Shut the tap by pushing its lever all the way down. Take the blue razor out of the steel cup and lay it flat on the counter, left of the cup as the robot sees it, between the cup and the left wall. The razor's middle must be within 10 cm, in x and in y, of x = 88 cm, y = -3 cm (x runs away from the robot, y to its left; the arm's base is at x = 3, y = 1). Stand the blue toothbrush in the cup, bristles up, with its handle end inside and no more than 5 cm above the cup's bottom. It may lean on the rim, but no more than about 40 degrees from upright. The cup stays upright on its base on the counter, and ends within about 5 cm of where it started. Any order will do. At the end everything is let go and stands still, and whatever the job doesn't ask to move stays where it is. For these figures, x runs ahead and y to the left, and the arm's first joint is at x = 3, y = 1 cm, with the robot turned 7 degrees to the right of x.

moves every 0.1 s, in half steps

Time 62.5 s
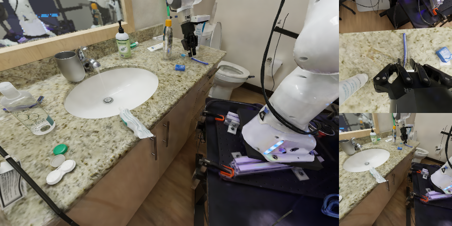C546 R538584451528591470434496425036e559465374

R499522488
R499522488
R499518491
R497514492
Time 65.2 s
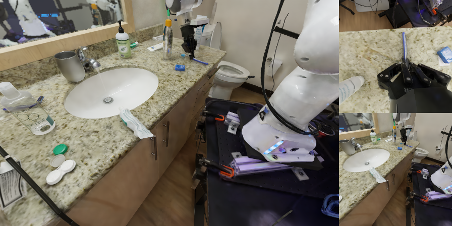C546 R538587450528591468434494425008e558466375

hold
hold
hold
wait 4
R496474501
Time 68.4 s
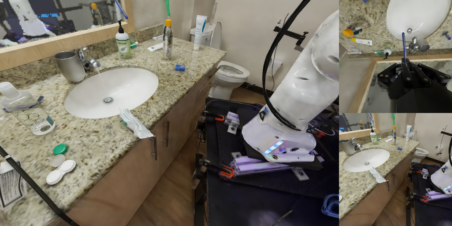C546 R445509405464588531435500424008e570438327

R330530442527506530493
R325538446525504531493
R320542446524504532493
R315550452520502530493
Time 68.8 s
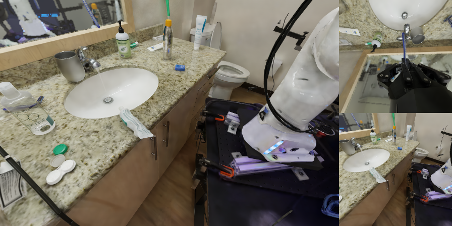C546 R423514395453577543433502425008e561441331

R310558460518502527493
R318570472512500521493
R325578482508500516493
R351570493505500511493
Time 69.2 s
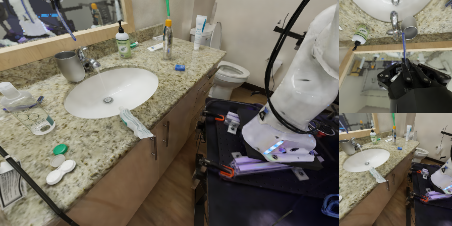C546 R403523389448571548433501426008e546449335

R375560499504500509493
R410538502504500507493
R439520502504500507493
R460506500503500505493
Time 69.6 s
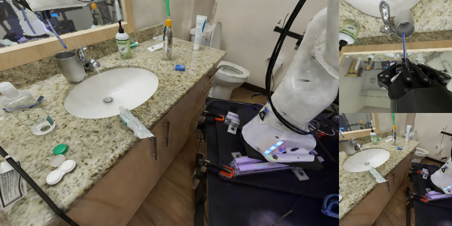C546 R393529390447570548433500426008e536456337

R471502500503500505493
R476502497
R478508496
R481510493
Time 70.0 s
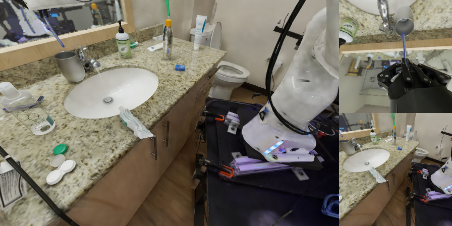C546 R391529390446569548433500426008e535457337

R485510496
R492506498
R497500502
R499496503
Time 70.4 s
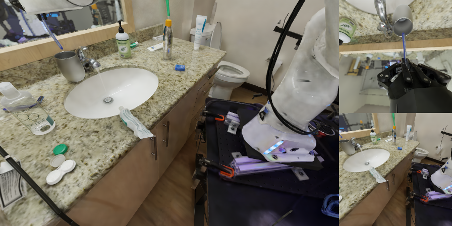C546 R389530389446569549433500426008e534459337

R501496502
hold
hold
hold
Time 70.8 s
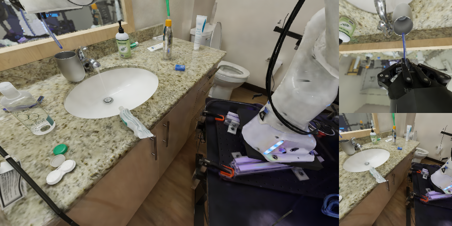C546 R389530390445568549433499426008e533459337

R503500498
R503500498
R503502498
R503502498
R505526497
R508552494
R510584493
R512604492
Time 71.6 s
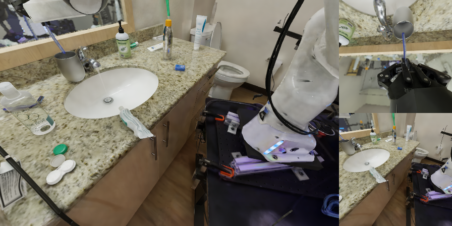C546 R390534389445568549433500426008e533459337

R511608491
R508602490
R506582491
R504564492
